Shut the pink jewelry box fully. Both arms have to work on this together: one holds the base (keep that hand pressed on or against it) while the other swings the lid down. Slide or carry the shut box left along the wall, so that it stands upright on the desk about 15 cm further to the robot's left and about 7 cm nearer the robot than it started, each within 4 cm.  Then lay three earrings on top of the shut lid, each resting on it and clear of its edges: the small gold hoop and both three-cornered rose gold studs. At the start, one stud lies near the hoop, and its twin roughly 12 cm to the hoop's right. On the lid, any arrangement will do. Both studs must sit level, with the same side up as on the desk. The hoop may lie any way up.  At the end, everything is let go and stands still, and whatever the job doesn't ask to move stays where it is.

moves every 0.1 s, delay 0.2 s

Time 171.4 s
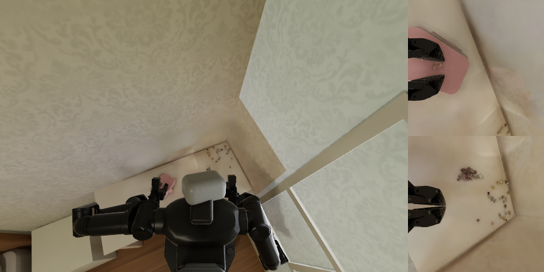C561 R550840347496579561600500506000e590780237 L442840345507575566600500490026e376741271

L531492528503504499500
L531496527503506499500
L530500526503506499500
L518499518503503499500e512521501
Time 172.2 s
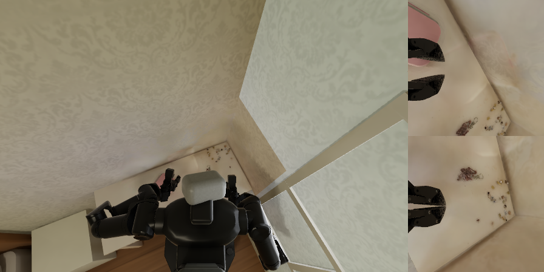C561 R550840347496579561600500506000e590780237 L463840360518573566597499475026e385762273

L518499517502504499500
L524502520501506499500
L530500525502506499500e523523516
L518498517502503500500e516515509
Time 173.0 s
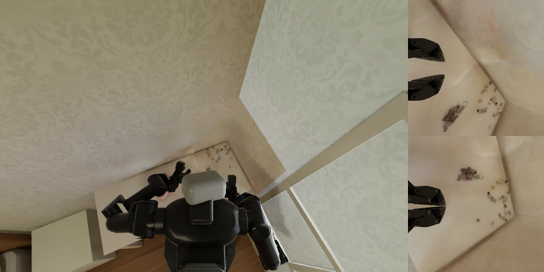C561 R550840347496579561600500506000e590780237 L481842373530571564591498459026e397775283

L517500516502504500500
L524502520501506500500
L531500525502507499500
L518499517502503500500e516507511
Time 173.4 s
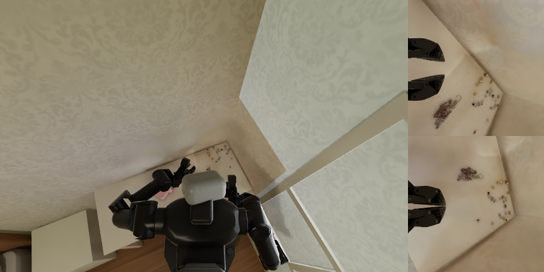C561 R550840347496579561600500506000e590780237 L491843380536570562588498452026e403779289

L517500515501504500500e517506511
L524502519501506499500
L529500525503506499500
L518499516502504500500
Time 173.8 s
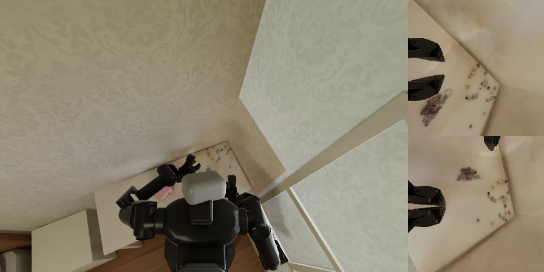C561 R550840347496579561600500506000e590780237 L500844386541569560583498445026e411781296

L519500515501504500500
L524502520502506500500
L531500524502507499500
L518499516502504499500
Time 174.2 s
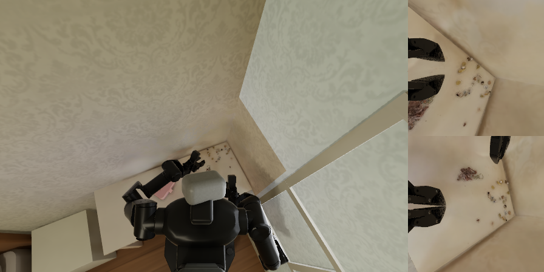C561 R550840347496579561600500506000e590780237 L509845393546568557579499438026e417782303

L518499517502504500500
L522502518501505500500
L526499521502505499500
L519499517502504499500
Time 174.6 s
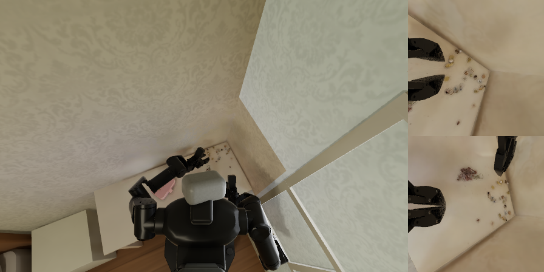C561 R550840347496579561600500506000e590780237 L518846399551567554573499432026e424781310

L514501513501504500500
L512500512502503500500
L511498512502503500500
L509499509
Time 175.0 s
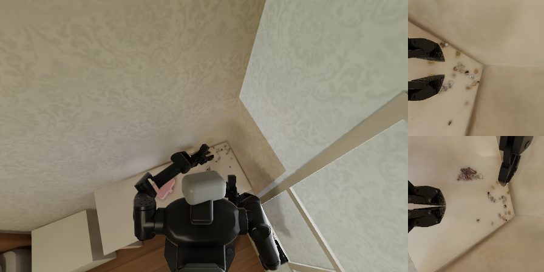C561 R550840347496579561600500506000e590780237 L526846404556565551568499427026e431779316

L506498509501501500500
L505498507
L504499506501501500500
L505498506
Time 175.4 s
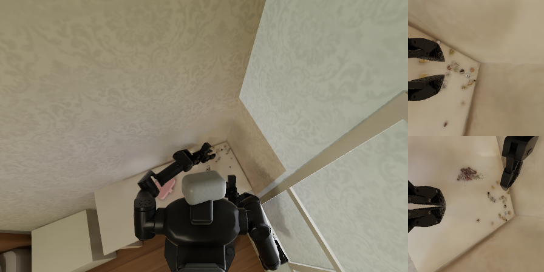C561 R550840347496579561600500506000e590780237 L529847407557565550566499425026e434778319

L505498506501501500500
L505498506502502500500
L503498506
L501498504
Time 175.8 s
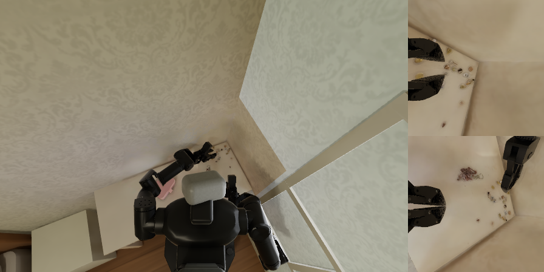C561 R550840347496579561600500506000e590780237 L531847408558565549564499424026e436778320

L500497503
L500497503
L500498503
L500498503
L500498502
L500499502
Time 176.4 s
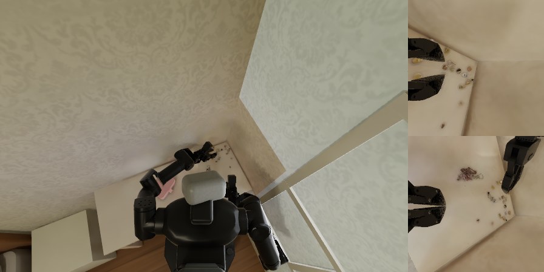C561 R550840347496579561600500506000e590780237 L532847409559565549564500423026e437777321

hold
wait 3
L507511506500499499493
L515522512500499499493
L515527508499500500494
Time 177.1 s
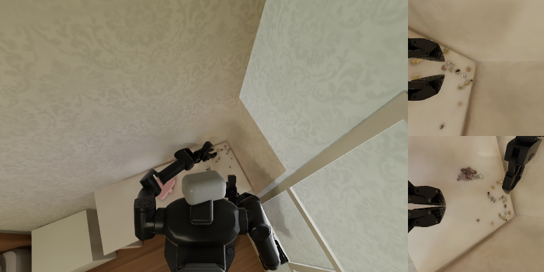C561 R550840347496579561600500506000e590780237 L532847410559564550564501423025e438777321

L511525506
L504517503
L501511499
L500504499499500500487
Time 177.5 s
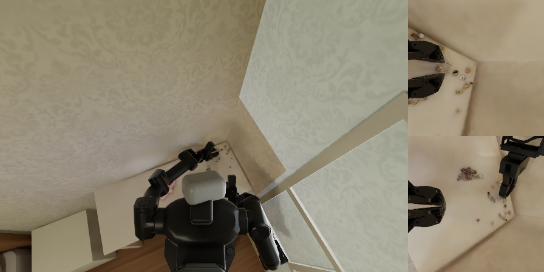C561 R550840347496579561600500506000e590780237 L537856414559564550565500424020e448777323

L500503499499500500487
L500503498499500500491
L500502498
L499502498
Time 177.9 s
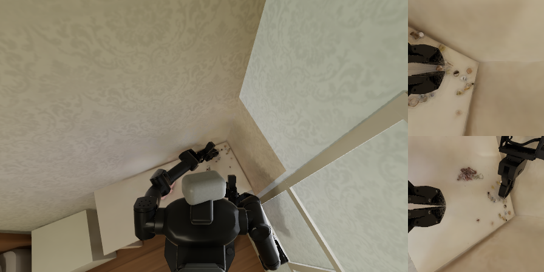C561 R550840347496579561600500506000e590780237 L537857414559564550565500424011e450777323

L499503498
L499494498
L499485498
L497472499
L494465498e473494506
L496475500e481494505
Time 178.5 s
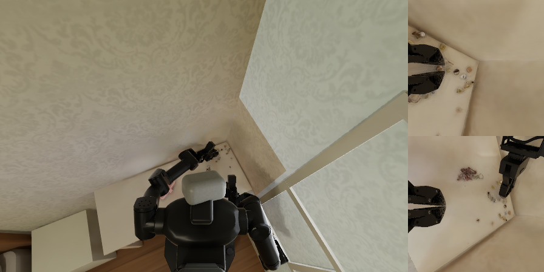C561 R550840347496579561600500506000e590780237 L537854413558565549565499424011e447776323

L498490502
hold
hold
hold
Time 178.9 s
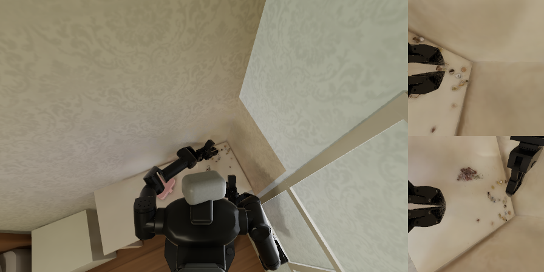C561 R550840347496579561600500506000e590780237 L536847412559564549565499424011e441775324

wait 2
L489492494501496500490
L478485487500491501490
L471485481499490500490
L472484481500491499490
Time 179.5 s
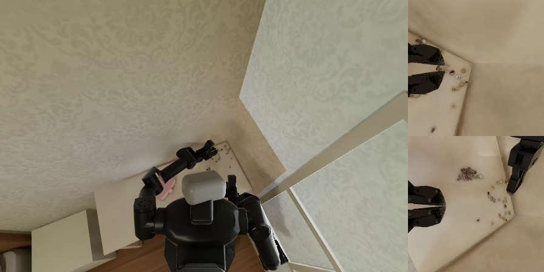C561 R550840347496579561600500506000e590780237 L533845411556564552568500427011e438776322

L470487481500491499490
L482492488500494499490
L481496487500494500490
L474497483500492500490
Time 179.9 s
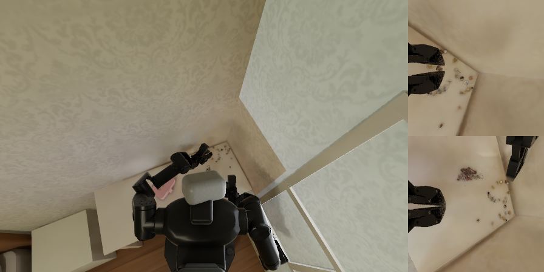C561 R550840347496579561600500506000e590780237 L522839404549564559577500436011e427780314

L468498479500491500490
L480499487500494500490
L481500487499494499490e490507478
L474499484500492499490
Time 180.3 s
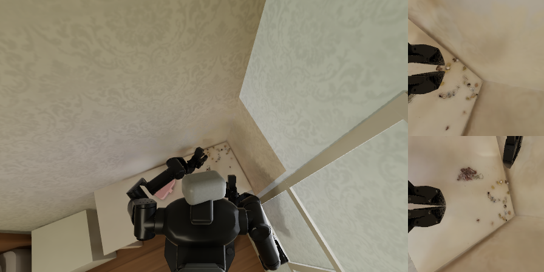C561 R550840347496579561600500506000e590780237 L512838398542564564583501445011e420782306

L467502479499490500490
L480502486499494500490
L481500487500494499490
L474499484501492499490
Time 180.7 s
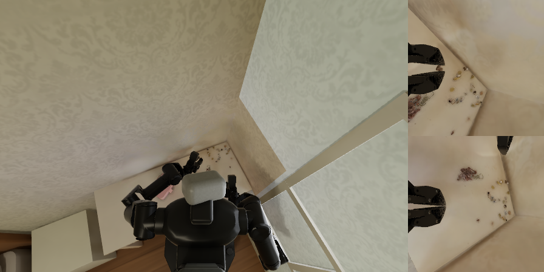C561 R550840347496579561600500506000e590780237 L503838391535565568589500454011e415784296

L467503478499491500490
L480502486499494500490
L480500487500494500490e493501478
L474499484500492500490e491500472
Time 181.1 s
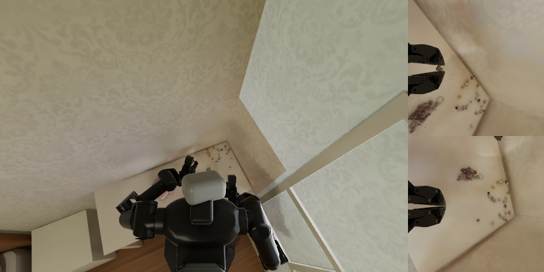C561 R550840347496579561600500506000e590780237 L493838385528564571593500463011e410784287

L467502478499490500490
L479501487500493500490
L480501486500494500490
L474499484500492500490
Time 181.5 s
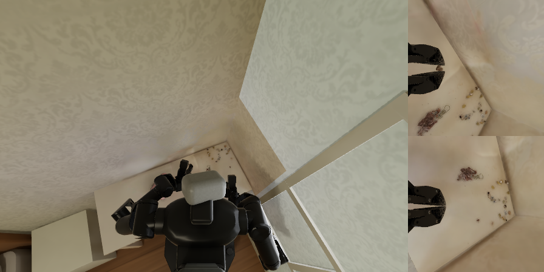C561 R550840347496579561600500506000e590780237 L484838379520564574597500474011e407783278

L467502479499490500490
L480502486500494500504
L480502486500494500490
L473500483500492500500
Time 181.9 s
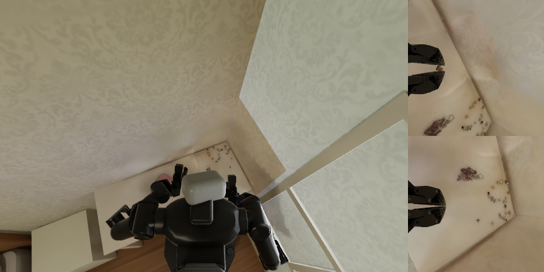C561 R550840347496579561600500506000e590780237 L474838373512564576599500485011e402780270

L467502479499491500504
L479501486499494500500e495493480
L480501486500496500490e493490481
L474500484500496500490
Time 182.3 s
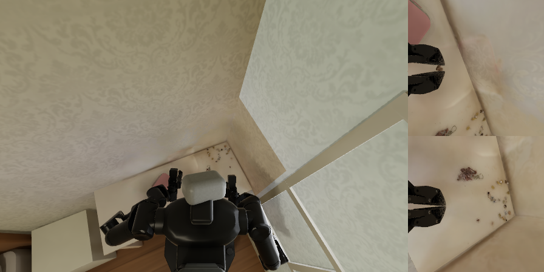C561 R550840347496579561600500506000e590780237 L464838366504564577600500495011e398776262

L467503479499497501504
L480501487
L483505487500499500490e492486487
L482506488e492485487
